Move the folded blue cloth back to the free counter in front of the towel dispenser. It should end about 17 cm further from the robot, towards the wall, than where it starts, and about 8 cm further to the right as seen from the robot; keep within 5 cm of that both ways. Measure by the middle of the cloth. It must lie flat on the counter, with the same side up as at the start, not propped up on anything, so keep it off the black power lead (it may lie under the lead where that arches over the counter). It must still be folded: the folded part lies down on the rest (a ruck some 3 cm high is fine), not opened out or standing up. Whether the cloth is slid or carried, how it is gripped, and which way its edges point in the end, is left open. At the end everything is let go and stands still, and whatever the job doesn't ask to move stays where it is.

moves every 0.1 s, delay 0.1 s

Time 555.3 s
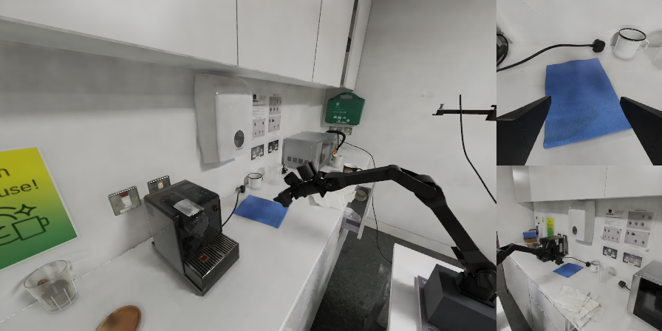C521 R537606428435554554563499577086

R500500500
hold
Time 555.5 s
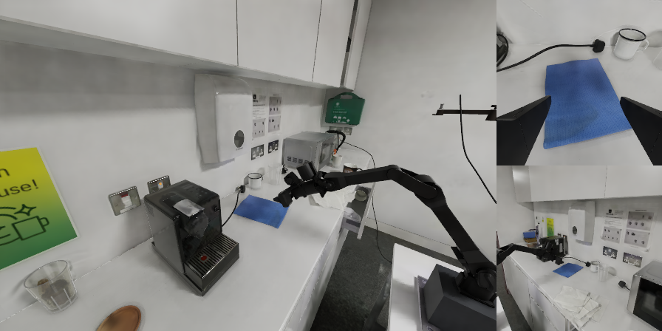C521 R537606428435554554563499577086

hold
hold
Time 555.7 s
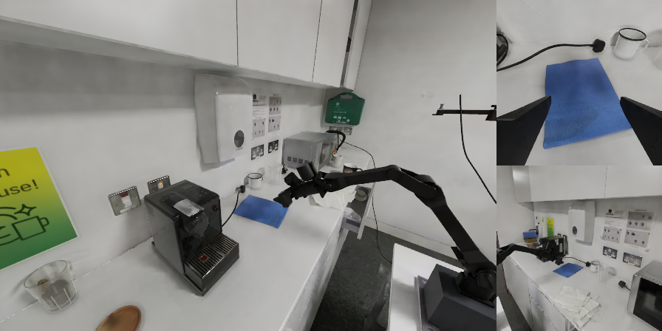C521 R537606428435554554563499577086

hold
hold
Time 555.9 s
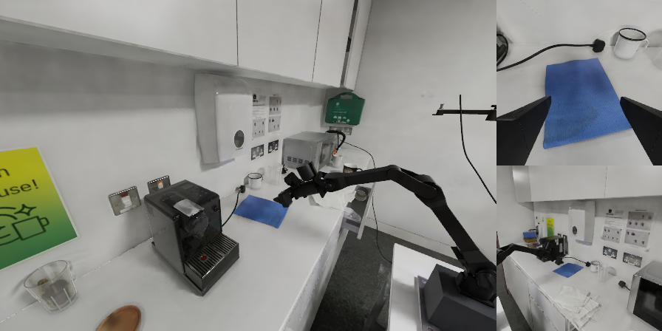C521 R537606428435554554563499577086

hold
hold
